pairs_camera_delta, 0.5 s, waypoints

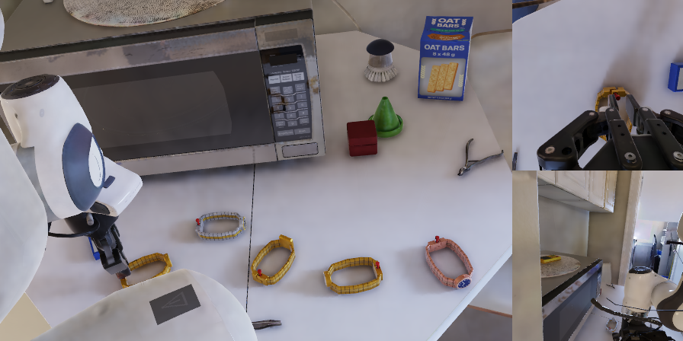R -212 152 870, 15 73 66, -37 -58 73, 18. Camera 691, -15 -73 -66

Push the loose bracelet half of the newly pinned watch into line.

position x=+0 y=+2 z=-1 rotation rx=+0.1 ry=+0.0 rz=+0.0 grip=+1
